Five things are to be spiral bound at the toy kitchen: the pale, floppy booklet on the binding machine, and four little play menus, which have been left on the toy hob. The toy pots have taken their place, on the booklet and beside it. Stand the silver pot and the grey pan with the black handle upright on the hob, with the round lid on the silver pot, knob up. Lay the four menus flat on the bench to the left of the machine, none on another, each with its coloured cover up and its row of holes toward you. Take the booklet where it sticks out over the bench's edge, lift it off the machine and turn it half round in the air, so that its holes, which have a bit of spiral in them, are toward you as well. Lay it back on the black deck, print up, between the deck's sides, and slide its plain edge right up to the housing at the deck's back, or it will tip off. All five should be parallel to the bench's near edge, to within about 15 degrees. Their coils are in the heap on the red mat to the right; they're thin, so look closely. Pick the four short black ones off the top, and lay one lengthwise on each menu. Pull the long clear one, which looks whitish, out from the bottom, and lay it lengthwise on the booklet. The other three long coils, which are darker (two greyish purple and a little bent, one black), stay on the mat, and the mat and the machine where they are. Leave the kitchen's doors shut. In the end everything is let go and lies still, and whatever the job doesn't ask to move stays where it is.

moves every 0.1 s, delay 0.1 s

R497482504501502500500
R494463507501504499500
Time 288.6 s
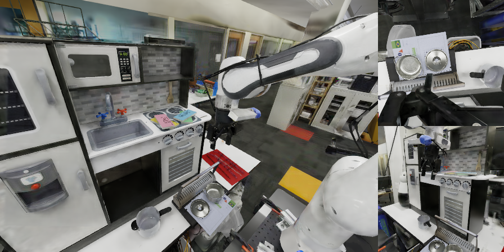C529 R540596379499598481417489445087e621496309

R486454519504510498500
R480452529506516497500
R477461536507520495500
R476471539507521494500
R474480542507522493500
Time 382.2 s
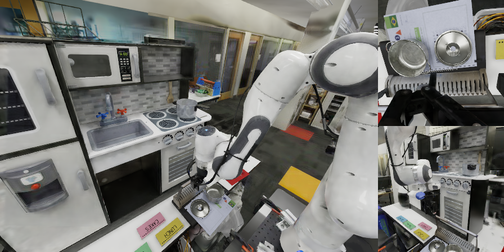C529 R531658383508599509418511443078e587504340

R536484505495472504500
R534489506496472504500
R533493507496472505500
R531498508496472505500
R530503509497472505500
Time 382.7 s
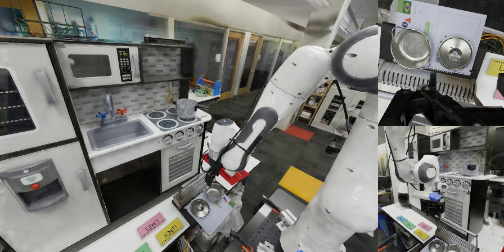C529 R542655388499600502443501418078e595501338

R528509510498472506500
R526514511498472506500
R524522512498472506500
R522529513499472506500
R519536514499472506500
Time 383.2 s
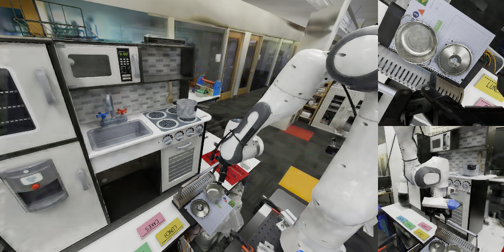C529 R552658393492600497472495404078e598501341

R517541515500473506500
R512544517500475506500
R509547517500476507500
R505548516501478507500
R503549516501478506500
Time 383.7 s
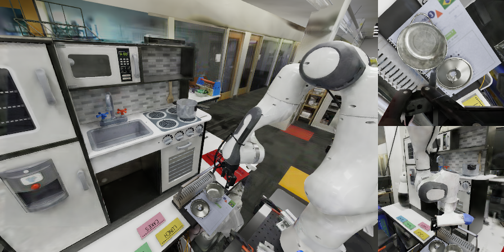C529 R561670398487599494506495400078e600508358

R499549514502480506500
R496546512502483505500
R496542511501486504500
R496536509501488503500
R496525507501492502500
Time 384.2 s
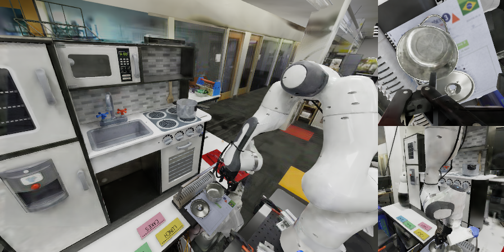C529 R564686403483598492528498404078e604522376

R496520503501494502500
R497516500501496502500
R498515498501496501500
R499514498501497501500
R498513498501497501500
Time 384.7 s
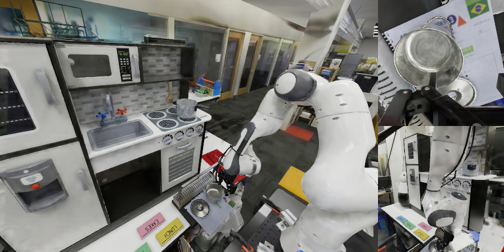C529 R564694404481598492534499406078e605530382

R498512498501497501500
R498512497501497501500
R498510498
R498507498
R497505499
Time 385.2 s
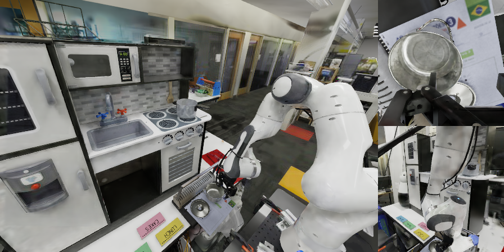C529 R564698403481598492535499406078e605533385

R497503500
R497502500
R497501500
R498501499
R498501499
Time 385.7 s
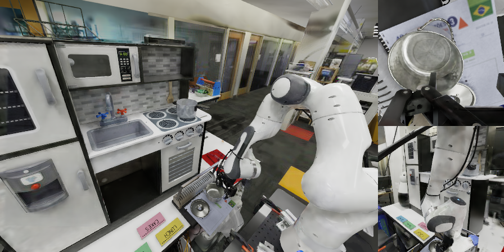C529 R564699403481598492537500407078e605534385

hold
hold
hold
hold
hold
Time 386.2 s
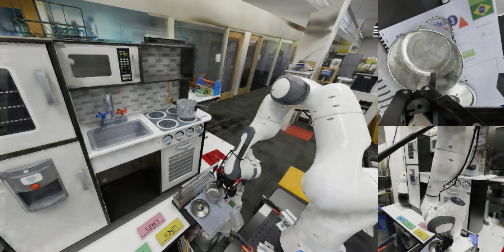C529 R563699403481598492537500407078e605534386

hold
R500508500500496500463
R499516500500491500463
R499523500500491500465
R499525500500492500475
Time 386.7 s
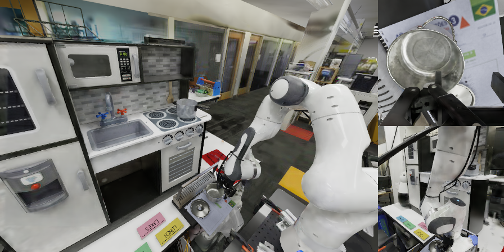C529 R563700403481598492539500408067e605535386

R499524500500493500484
R499517501500494500494
R499514501500495500500
R499511502501496500500
R500511501501497500500
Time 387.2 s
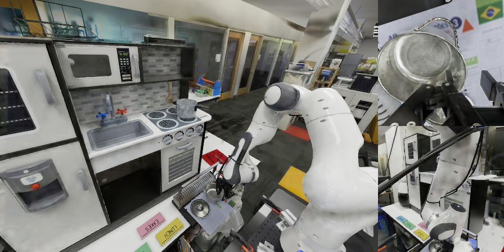C529 R563707403482598490544499410041e603542390

R500511501501497500500
R500511500
R500510501
R500507501
R500505501
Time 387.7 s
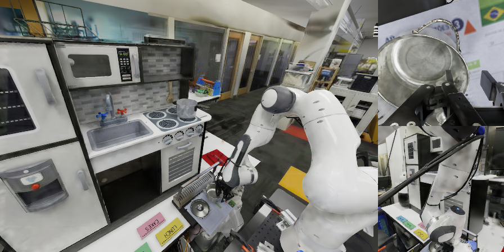C529 R562711403482598490544499410041e601545391

R500503501
hold
hold
hold
hold
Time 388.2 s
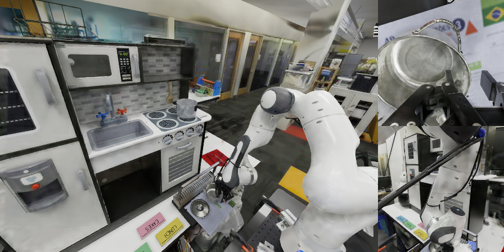C529 R562712403482598490545499411041e601546391

hold
hold
hold
hold
hold
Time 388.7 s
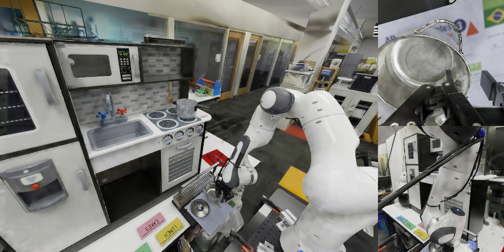C529 R562712403482598490547500412041e601546391

R500499500500500500460
R500499500500500500460
R500499500500500500460
R500499500500501500470
R500499500500501500479
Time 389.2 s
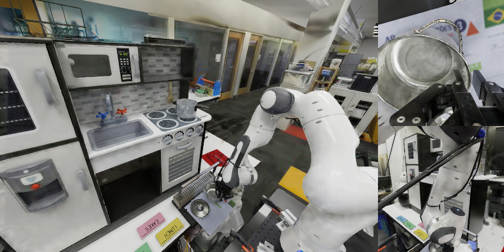C529 R562712403482598490547500412016e601546391

R500499500500501500488
hold
hold
hold
hold
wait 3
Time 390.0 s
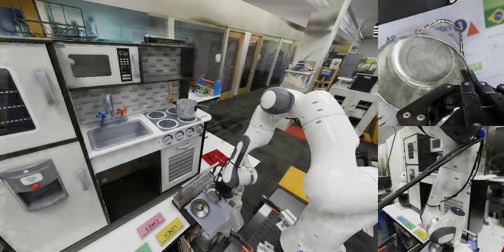C529 R562712403482598491547500412004e601546391

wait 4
R500482497
R500465494
R498447479500504499496
R496432465500508497496
R493427450501511496496
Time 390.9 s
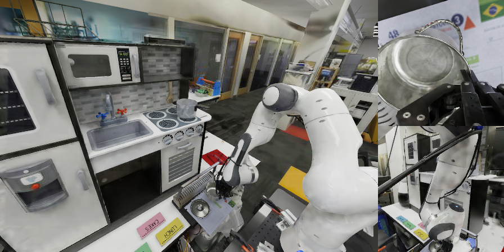C529 R561706401482598491544500410004e601540388

R496443460501509496496
R494444456502510495496
R487442458504512495496
R480436456506515494496
R470430461508516495496
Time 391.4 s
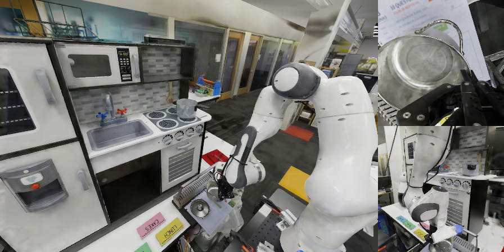C529 R557687386485599494531499405004e594522372

R463425467509517496496
R460423477507517499496
R459422485505517500496
R461420494502516503496
R464420498499515504496
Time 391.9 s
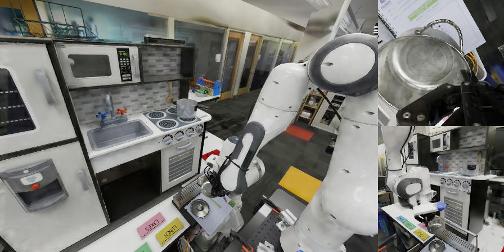C529 R542667376489599505514506401004e587505342

R467418501497513504496
R469417504496512504496
R471416507496511504496
R473416507497510503496
R475416508497509502496
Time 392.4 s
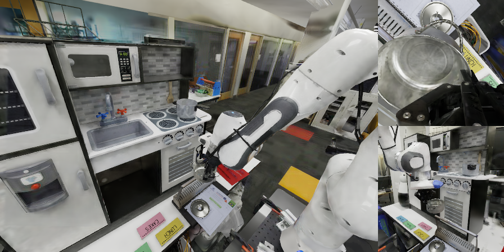C529 R527636377482598504494503400004e606496322

R477416508498508501496e540499479
R478417510499508500496
R478418512499509500496
R477421515500509499496
R476424519500509498496
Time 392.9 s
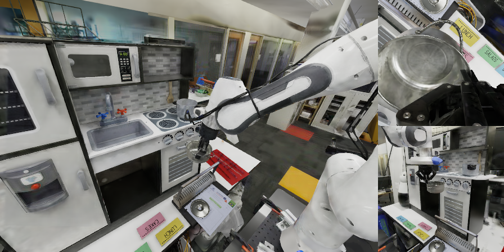C529 R516606379477597503483499401004e619496314

R472430526501509497496
R468436532501510496496
R464447538501510496496
R461458543501510495496
R461471545501509494496
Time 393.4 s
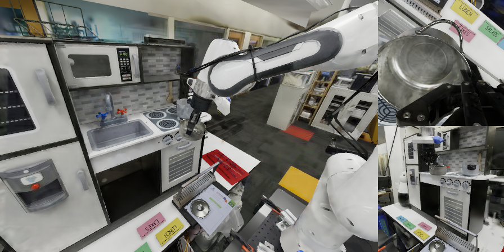C529 R506582384474597504474497403004e619496314

R462480546501509494496
R463486546501509494496
R464489546501509494496
R464491545501509494496
R464493545501509494496
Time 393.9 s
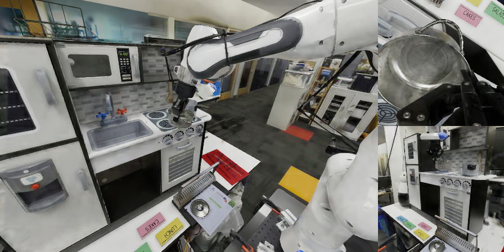C529 R490574397475597505464496407004e604497324

R465498544502509494496
R465502544502509494496
R468511542502508494496
R472516538502507494496
R481514531502505495496
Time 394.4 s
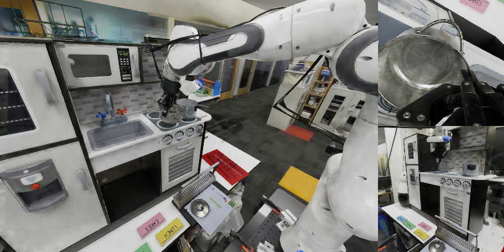C529 R476575408477597507457496410004e590501334

R487516526502504495496
R492514522503503495496
R496513520503503496496
R497512518503503496496
R497510517504503497496
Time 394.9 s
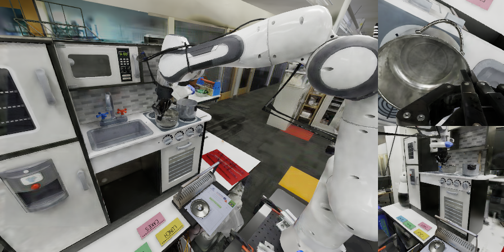C529 R471582412479598506455496411004e583506339

R498507517504502497496
R498506517504502498496
R498506516504502498496
R498507516504502498496
R498508516504502498496
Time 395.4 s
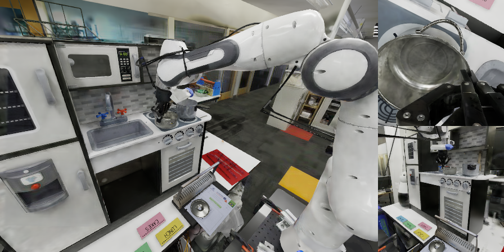C529 R470585413480598506454496411004e581507340

R499508515503502497496
R500508514503502497496
R500508514503502497496
R501507514503502497496
R501507513503502497496
R501507513503502497496
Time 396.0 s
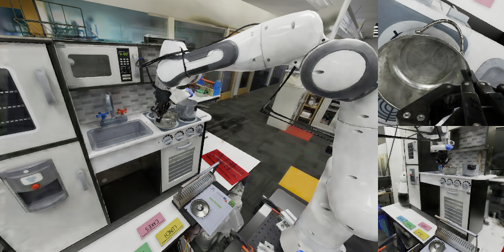C529 R469585414479598507454497411004e581507341

R501506512502502497496
R501506510502501498496
R502505508
R502503506
R503503504
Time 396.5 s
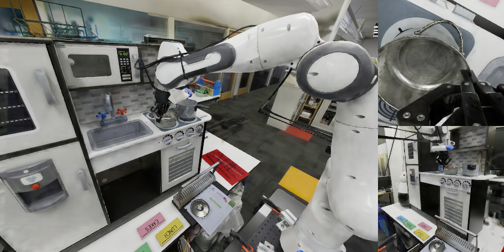C529 R469586416481598509453499412004e580508341

R503503504
R503503503
R503503503
R502503502
R502503502
R502503501
R502503501
R502503501500500499540
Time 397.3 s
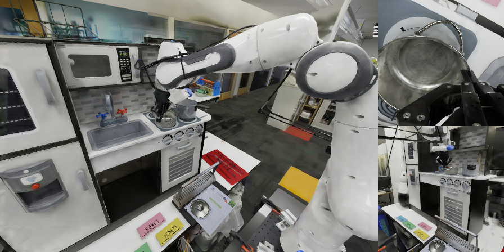C529 R469586417481598510453500412004e579508342

R502502501500500499540
R502502501500501499540
R501498499500500500540
R502475496500500500537
R504455494500500501528
